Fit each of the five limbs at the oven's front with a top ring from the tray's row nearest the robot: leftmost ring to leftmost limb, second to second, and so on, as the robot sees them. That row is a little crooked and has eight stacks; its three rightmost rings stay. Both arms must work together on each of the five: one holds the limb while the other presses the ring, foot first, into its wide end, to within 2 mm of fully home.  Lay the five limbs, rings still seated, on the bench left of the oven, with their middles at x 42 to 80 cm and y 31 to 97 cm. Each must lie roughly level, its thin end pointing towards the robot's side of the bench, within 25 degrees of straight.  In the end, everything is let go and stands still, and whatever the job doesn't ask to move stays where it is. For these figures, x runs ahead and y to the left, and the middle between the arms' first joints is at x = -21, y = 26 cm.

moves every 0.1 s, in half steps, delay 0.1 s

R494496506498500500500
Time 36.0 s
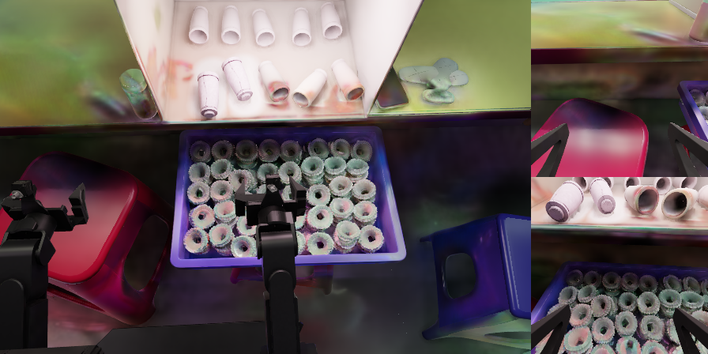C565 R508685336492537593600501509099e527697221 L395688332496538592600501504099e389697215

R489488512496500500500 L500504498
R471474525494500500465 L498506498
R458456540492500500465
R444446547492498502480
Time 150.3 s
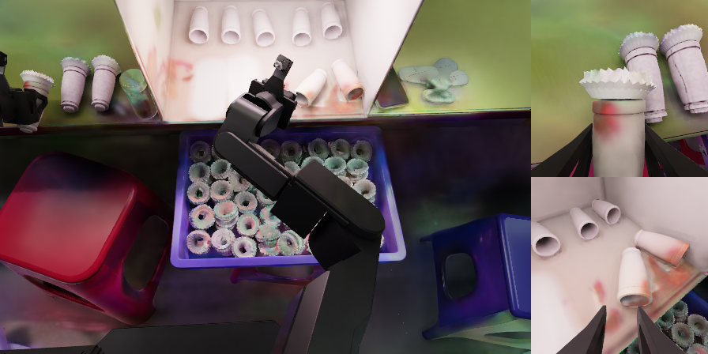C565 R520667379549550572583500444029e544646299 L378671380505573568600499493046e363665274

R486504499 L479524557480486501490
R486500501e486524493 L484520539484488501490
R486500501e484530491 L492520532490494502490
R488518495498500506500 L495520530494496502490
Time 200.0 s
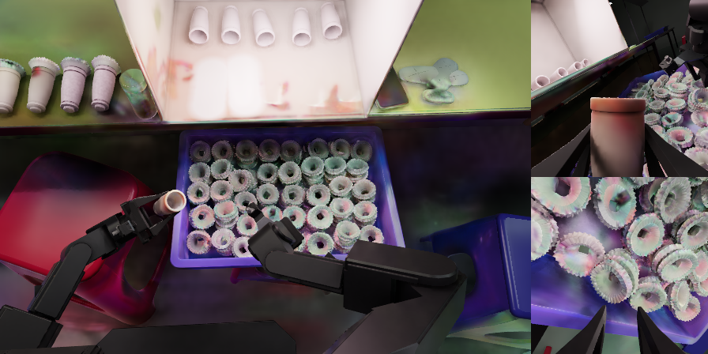C565 R522724312531592525574460554029e570647278 L455701329587487548549542424047e377691239

hold
R502504502
R504510504
R508520508
R510526508
R508520502e494498510
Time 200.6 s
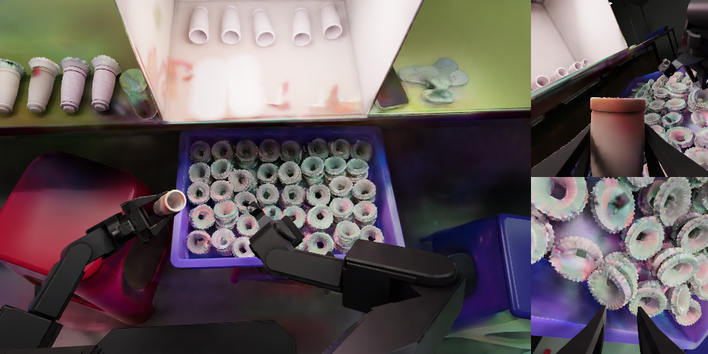C565 R522727315531591526574460554029e570647278 L455701329587487548549542424047e377691239

R508520498e494498510
R508518504
R508516506
R508514504
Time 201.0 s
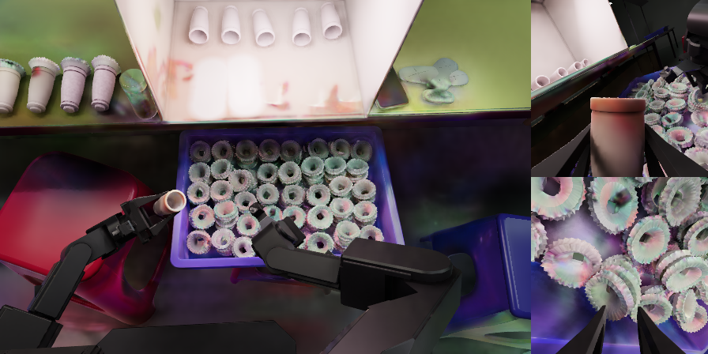C565 R524730315531591526574460554029e569647279 L455701329587487548549542424047e377691239

R506516500
R506516498
R504514496
R504512496
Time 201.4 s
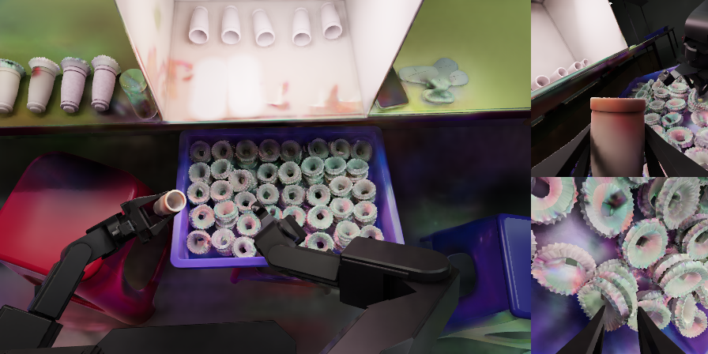C565 R525732317532591526574459554029e568648279 L455701329587487548549542424047e377691239

R502514494
R502512492
R502510490
R502510490
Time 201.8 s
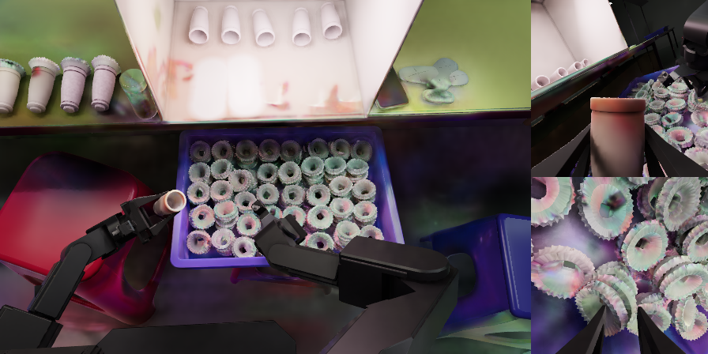C565 R525733317531591526574459554030e568648280 L455701329587487548549542424047e377691239

R502510490
R502508490
R502508490
R502506490
R500504494
hold
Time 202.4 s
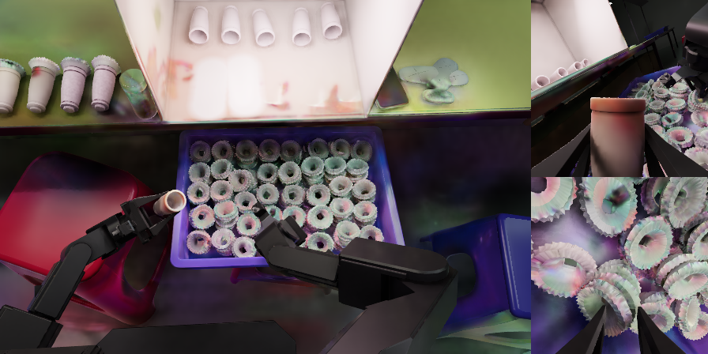C565 R525734316531591525574460554030e568648279 L455701329587487548549542424047e377691239

hold
hold
R502502500500500500491
R502504500500500500491
R504508500500500500495
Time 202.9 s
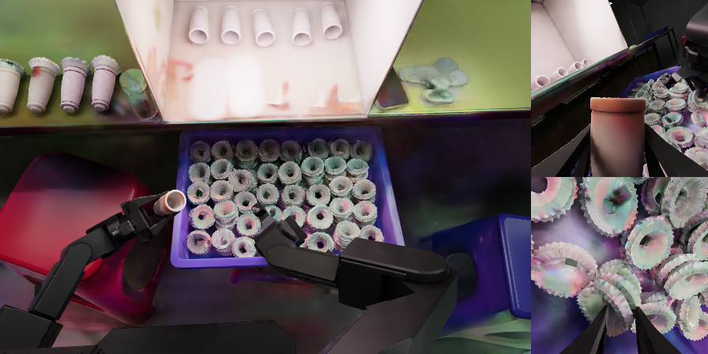C565 R525734316531591526574460554020e568649279 L455701329587487548549542424047e377691239

R504512502
R504510502
R506510500
R506510500
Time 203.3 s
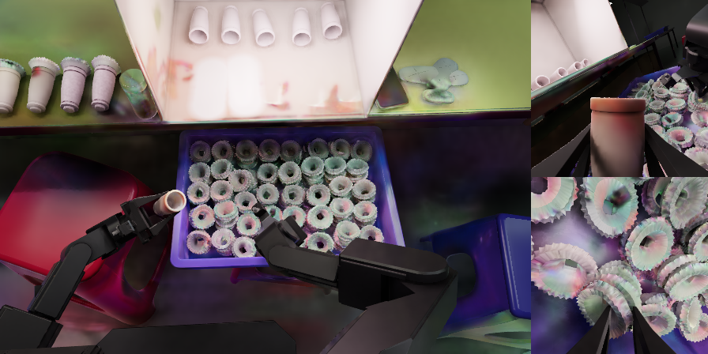C565 R525734316531592526574460554020e568649279 L455701329587487548549542424047e377691239

R506510500
R506510500498500498480
R506510500498500498480
R504508500498502498482
R504508500500502498482
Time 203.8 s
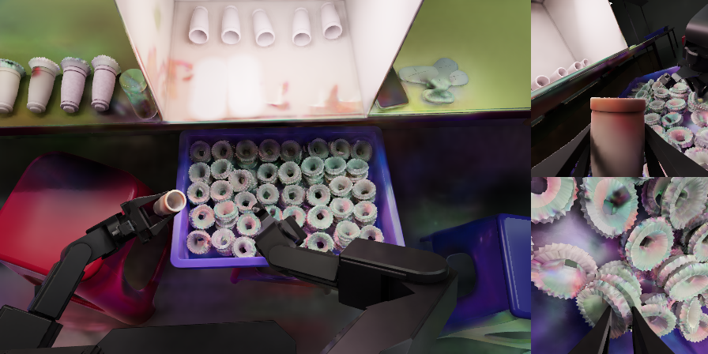C565 R525734316531592526574460554019e568649279 L455701329587487548549542424047e377691239

R504508500500500498483
R498500496
R494492494500500500490
R486468493498500510490
R480446495495500518484
R482426507493502528484
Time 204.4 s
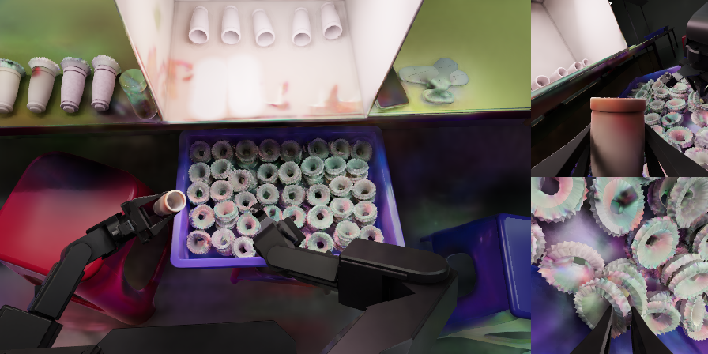C565 R522731314526594523576466555017e570647278 L455701329587487548549542424047e377691239

R481418517492502534484
R475416523494502536490
R471418527496502536490
R468418533498502534490
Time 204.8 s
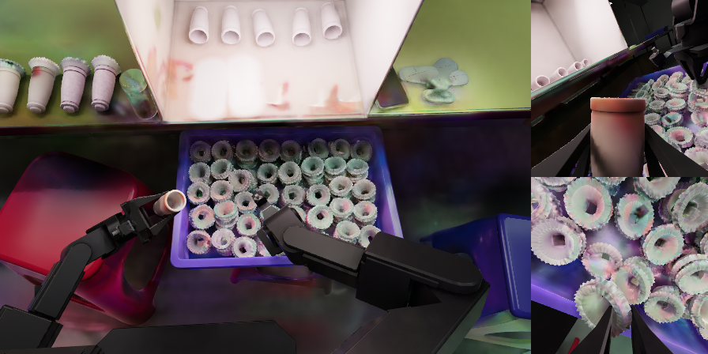C565 R517719315501599512583492555017e576640275 L455701329587487548549542424047e377691239

R466420530496504534490
R462424530496504534490
R460428530496502534490
R457432530496504534490
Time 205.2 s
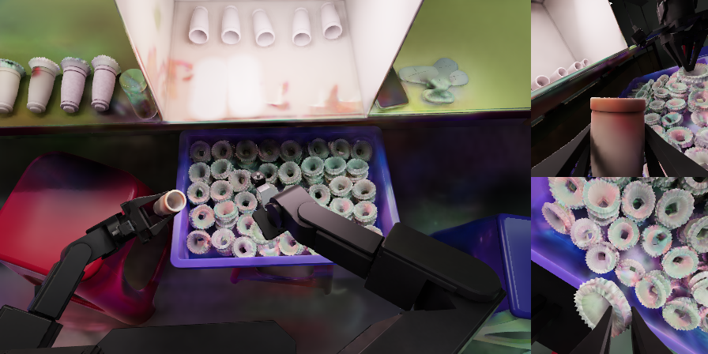C565 R507706317475597504582519554017e579637273 L455701329587487548549542424047e377691239

R459436530496506532490e500504496
R455440530494504534490e496512500
R445446525492504536490
R439462515490502534490
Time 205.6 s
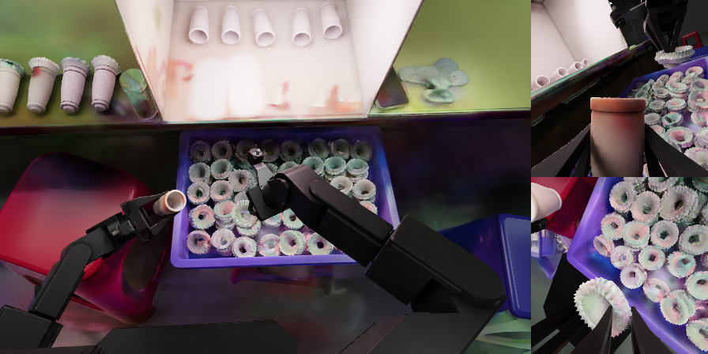C565 R497694322452588501577541549017e579637273 L455701329587487549549542424047e377691239

R437462513490502536490
R439462517490504536490
R439466517490504534490
R433472515488502533490
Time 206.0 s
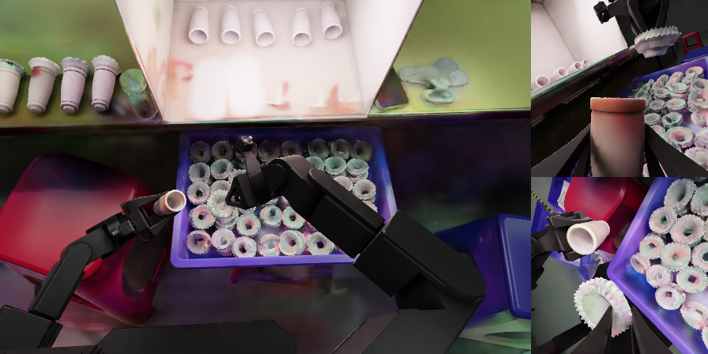C565 R484686325431573496564563544017e575643275 L455701329587487549549542424047e377691239

R433476513490502534490
R459490510495502520490e476536503
R470502507495502512490e476534503
R466504508495502512490
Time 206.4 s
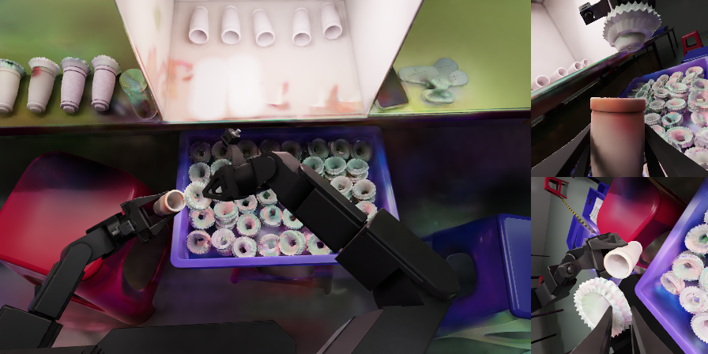C565 R475684326420560494553575539017e570649277 L455701329587487549549542424047e377691239

R460504506497500512490
R474500505498500508490
R486508501498498504490
R490512504
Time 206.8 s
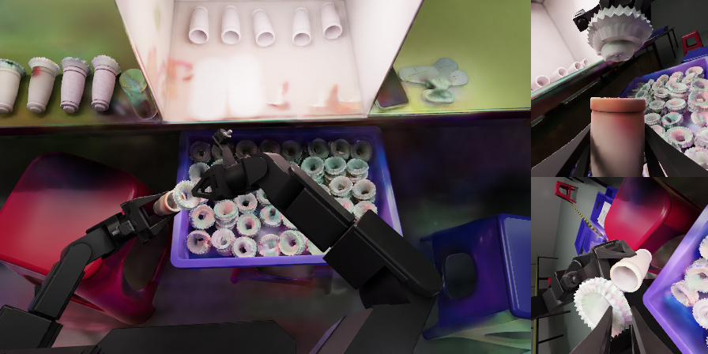C565 R469684327417555493549578539017e566653278 L455701329587487549549542424047e377691239

R486516501500498500490
R486516499
R488514499502498500490
R492514498
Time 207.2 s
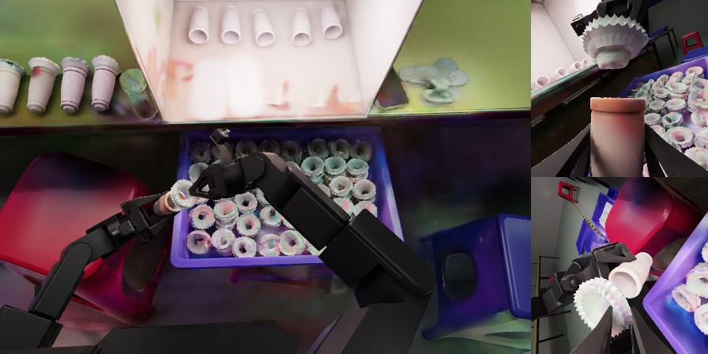C565 R467686328416554493548578540017e565654279 L455701329587487549549542424047e377691239

R492516496500496498490
R492516498
R492512500
R496506498
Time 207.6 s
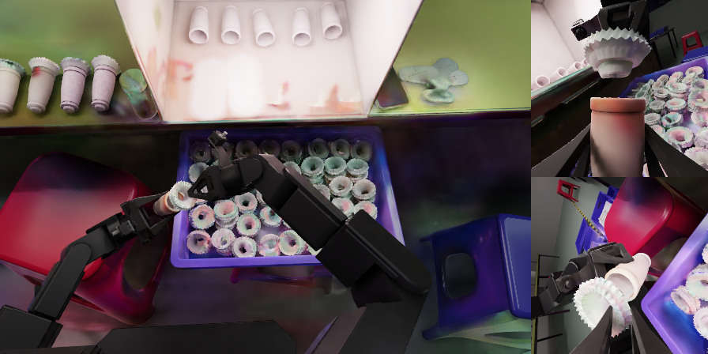C565 R466688328417554492547578540017e564655279 L455701329587487549549542424047e377691239

R498504498
R498504498
R498504498
R498504498
R496502498
hold
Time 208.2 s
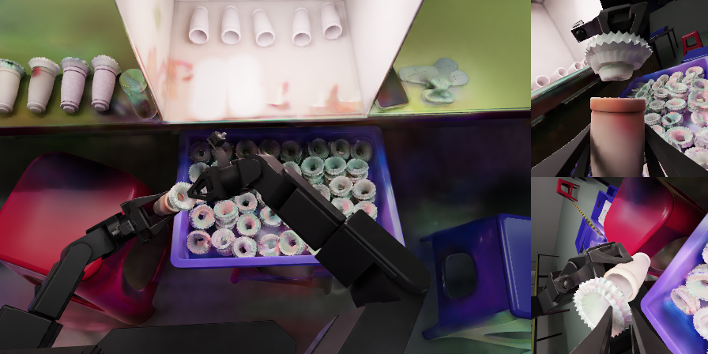C565 R466689328417555492548578540017e563655279 L455701329587487549549542424047e377691239

hold
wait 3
R500500502
R498502502502500502490
R496504502504498504490
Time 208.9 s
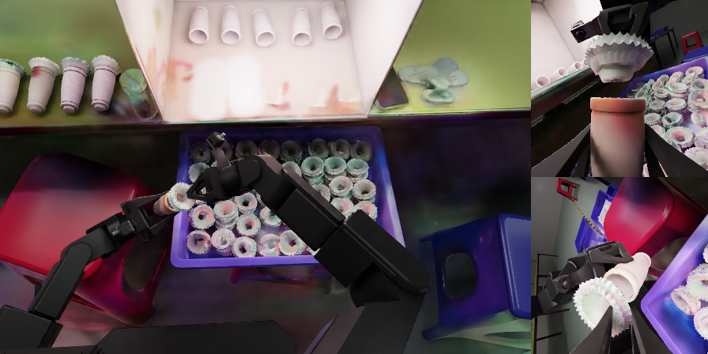C565 R466689328417555492547578541017e563655279 L455701329587487549549542424047e377691239

R496510500502498504490
R496516500500500504490
R496516498502500504490
R498512498
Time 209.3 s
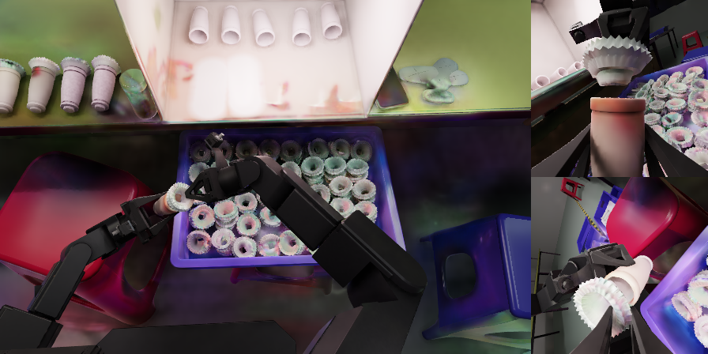C565 R464690328415552492544578544017e562656279 L455701329587487549549542424047e377691239

R502508500
hold
hold
hold
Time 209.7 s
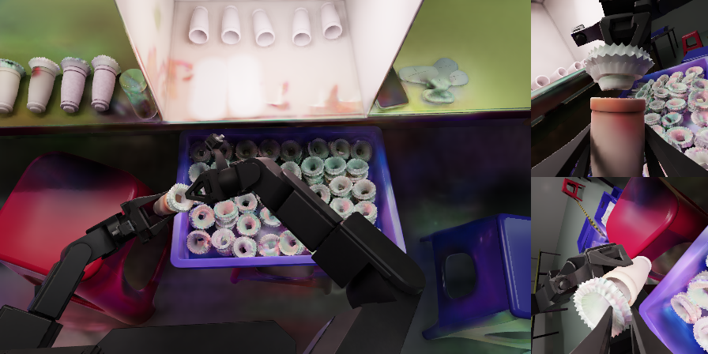C565 R465691328415552492544578544017e562657279 L455701329587487549549542424047e377691239

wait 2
R500502498
R498504500
R496506500
R492510502
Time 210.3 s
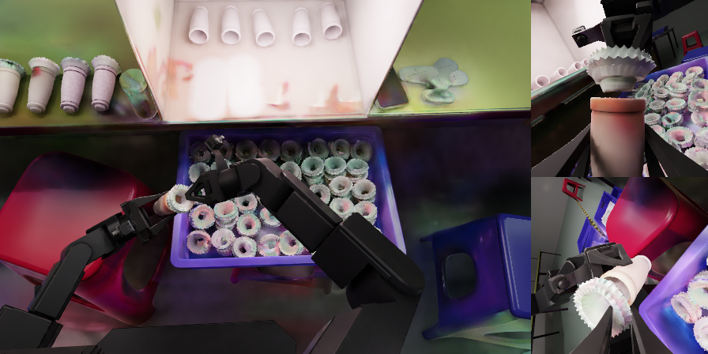C565 R464691328415552492544578544017e561657279 L455701329587487549549542424047e377691239

R490516502
R492518502
R494516500500498500490
R496514502504492498490
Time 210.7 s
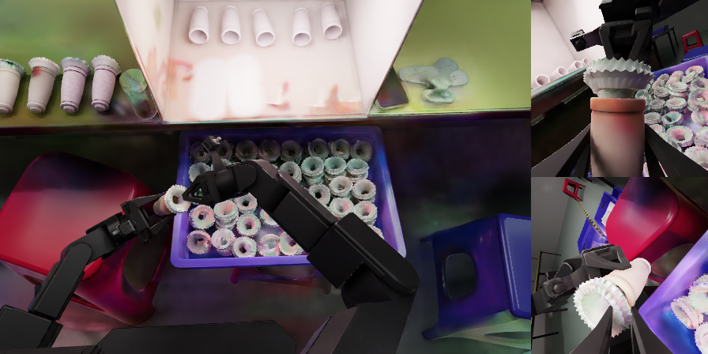C565 R462694329415551492543578545017e560659279 L455701329586488549549542424047e377691239

R494514502506488496490
R494512504504492496490 L502496500
R494510504 L502490502
R494508502492510500490 L502490502
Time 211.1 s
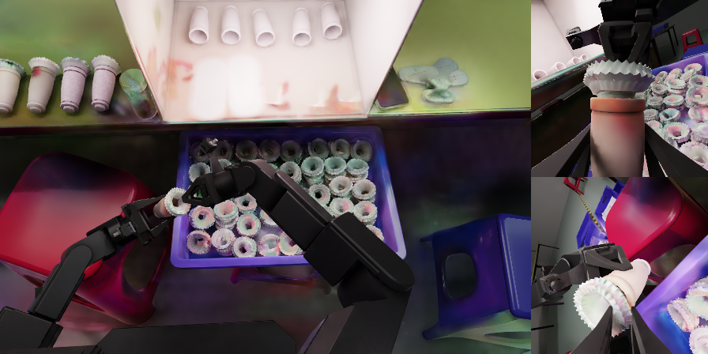C565 R462696328415552489541577549017e558660280 L454703328586490549549541423047e377691238

R494508500484522503490 L502490502
R498502498488520505490 L504490500
R502510492492512502490 L508492498
R500506496500500500490 L508490498
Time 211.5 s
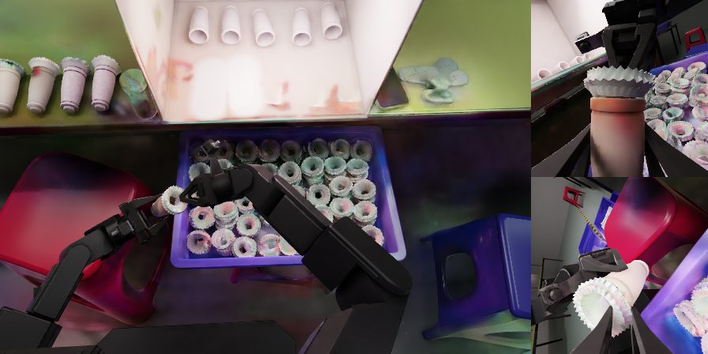C565 R460697329414550495545580539017e558661279 L453703329585489551550542424047e377691238

R500508500506490498490 L510490498
R500510502504490496490 L508492498
R498510504502494496490 L508492500
R500504500 L506490502
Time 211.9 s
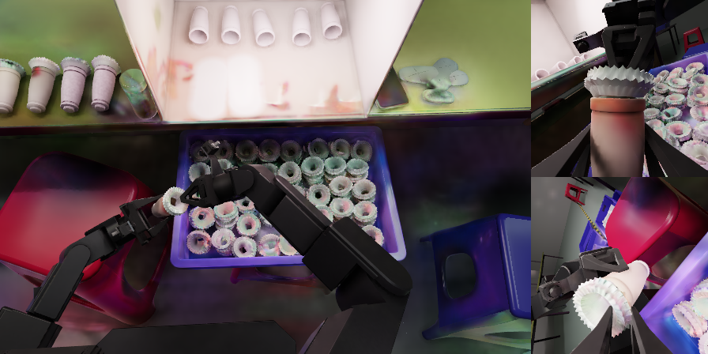C565 R460697329414550493542579544017e558661279 L453703329586490550550542424047e377691238

R504498498 L506492500
R508490498 L506492500
R512484497 L506492500
R512484499 L504494502
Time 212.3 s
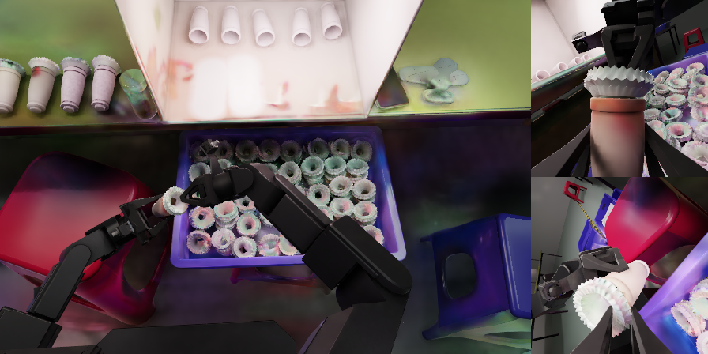C565 R461696329414551493543579544017e558660279 L454703329586489550549542424047e377691238

R508488498 L502496502
R506492498
R504494500 L496502502
R504494500 L496502502
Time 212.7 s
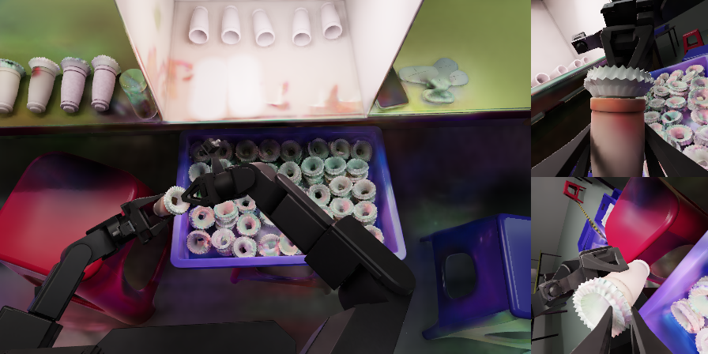C565 R462695329414551493543579544017e559660279 L454702329586488549549542424047e377691239

R504494500 L496502502
R504496498 L496502502
R502498498 L496502502
L496504502
L496504502
L496504502
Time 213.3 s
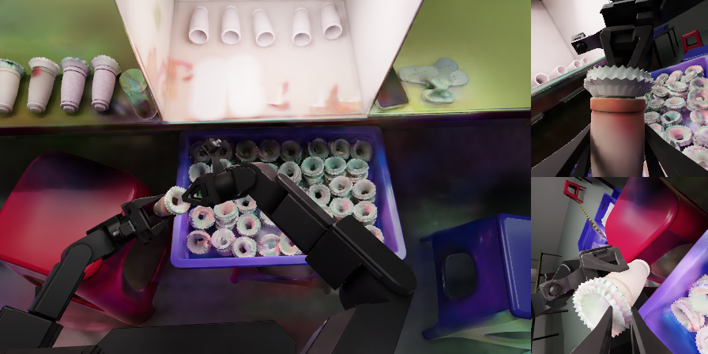C565 R462695328414551492543579544017e559659279 L455701329586488549549542424047e377691239

L496504502
L496504502
L496504502
L496506500
R500498500500498500514 L498506500
R500498500500498500514 L496504500
R502500502500500500512 L496506502
R502496506 L498508498
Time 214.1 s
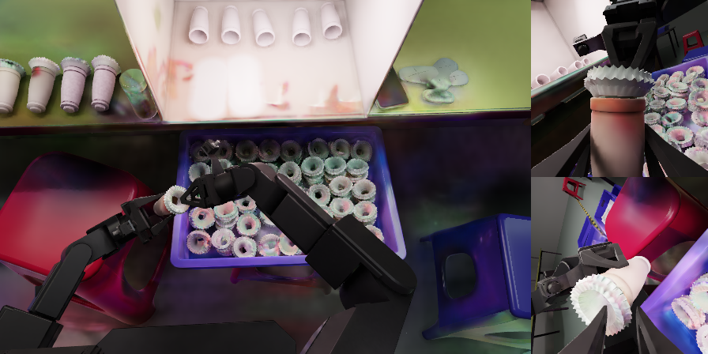C565 R462696327415552491543579544029e559659279 L455701329586488549549542424047e377691239

R502496506 L498508498
R502498504 L498508498
L498508498
R510494502 L498506498
R518488503 L498506498
R538474506 L496502498
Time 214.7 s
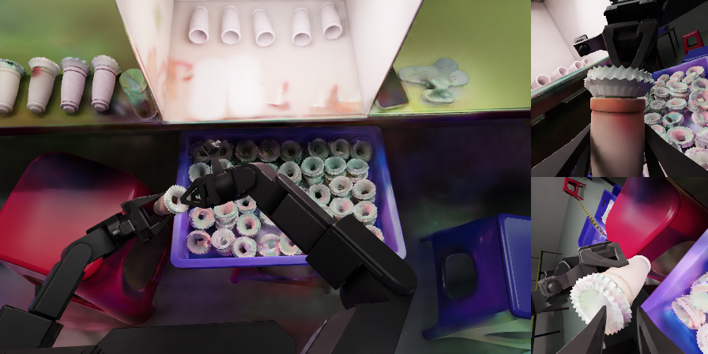C565 R463695327415551491543579543029e561658278 L455701329586488549549542424047e377691239

R550460506 L494502498
R562456507 L480490499494494500490
R564456505 L464480500488488499490
R566460501 L442460503490484500490
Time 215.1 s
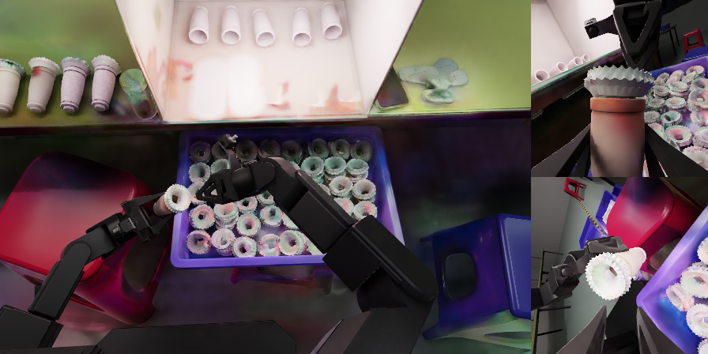C565 R475688328415551491543579543029e568653275 L453699330584490553552538424047e376691237

R566464499 L432458503488482501490
R564466499 L428456507486482501490
R562470497e534484470 L430454509488482501490
R542480496e521492475 L429458513488480503490
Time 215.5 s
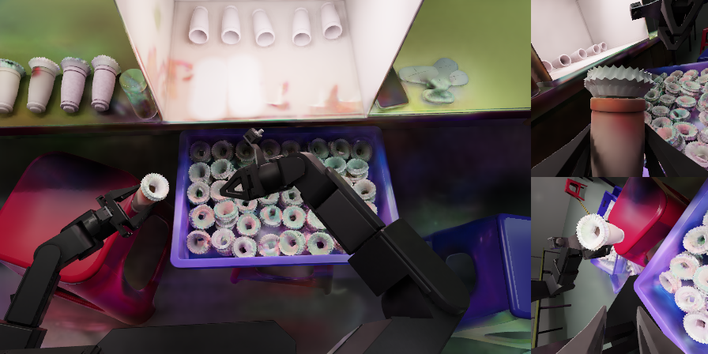C565 R488681328415552491543579544029e575648271 L440693333577499564562529427047e373691232

R524490495 L429460511488482501490
R509506488 L429464511488482501490
R502508490 L427466515486480503490
R500506492 L429468517486480503490
